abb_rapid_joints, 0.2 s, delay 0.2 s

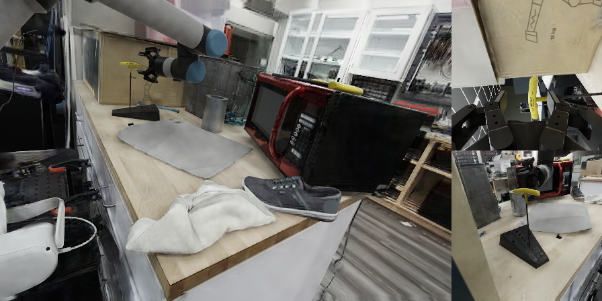R joints -176 -53 65 -21 -20 -77, 545 402 233, -41 91 -6, -5 -8 -100, 56. Camera 240 -592 301, 61 70 -37, 79 -58 18
MoveAbsJ [-176.2,-52.9,64.8,-20.6,-20.5,-77.4], vmax, fine, tool0;
g_MoveTo 56.1;

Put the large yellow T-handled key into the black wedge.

MoveAbsJ [-181.7,-55.7,63.6,-15.6,-23.1,-87.7], vmax, fine, tool0;
g_MoveTo 56.3;
